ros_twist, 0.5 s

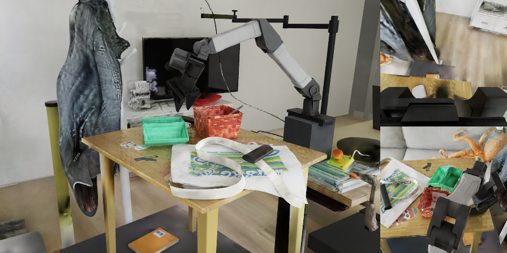R 473 -220 51, 14 -56 -81, -97 -25 0, 54. Camera 1140 924 367, -50 -82 -28, -85 52 0

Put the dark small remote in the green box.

twist: {linear: {x: -0.001, y: -0.001, z: -0.032}, angular: {x: 0.00, y: 0.00, z: 0.00}}
gripper: {position: 0.054}
